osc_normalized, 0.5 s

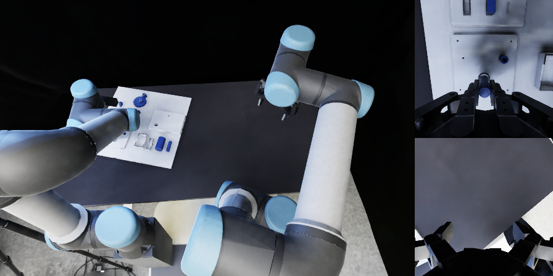R 323 -254 313, 0 0 -100, -69 -73 0, 85. L 416 369 68, -1 0 -100, -25 -97 0, 15. Camera -166 -8 1007, 49 -3 -87, -6 -100 0

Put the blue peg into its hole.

[0.000, 0.000, 0.000, 0.000, 0.000, 0.000, -1.00, 0.000, 0.000, -0.039, 0.000, 0.000, 0.000, 1.00]
